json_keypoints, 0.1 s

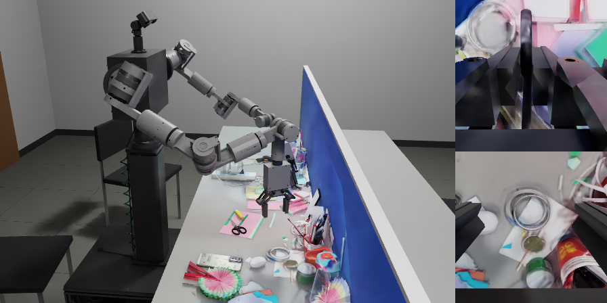R 545 -379 160, 0 1 -100, 89 45 1, 74. L 648 195 37, 35 -37 -86, -71 -70 1, 10. Camera 504 -1778 917, -9 93 -34, 100 10 0
{"right": {"points": [544.9, -380.1, 279.9, 503.4, -400.3, 159.7, 587.1, -358.1, 160.2]}, "left": {"points": [606.4, 239.3, 140.7, 637.6, 185.0, 37.3, 658.7, 205.7, 37.0]}}

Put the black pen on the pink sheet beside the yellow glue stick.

{"right": {"points": [542.7, -379.2, 278.7, 500.5, -399.5, 158.6, 584.8, -357.4, 158.8]}, "left": {"points": [596.7, 221.7, 185.6, 631.4, 170.9, 82.0, 645.7, 184.9, 81.9]}}
